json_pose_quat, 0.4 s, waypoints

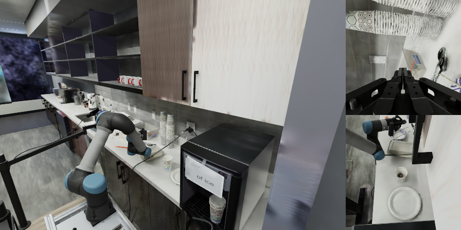R 663 419 223, 86 44 -26, -17 -22 -96, 1. Camera -248 -848 890, 69 66 -29, 69 -72 0
{"arm": {"position": [0.663, 0.419, 0.223], "rotation": [0.500, -0.700, 0.372, -0.349], "gripper": 0.001}}

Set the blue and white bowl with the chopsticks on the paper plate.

{"arm": {"position": [0.554, 0.445, 0.081], "rotation": [0.374, -0.777, 0.469, -0.194], "gripper": 0.000}}
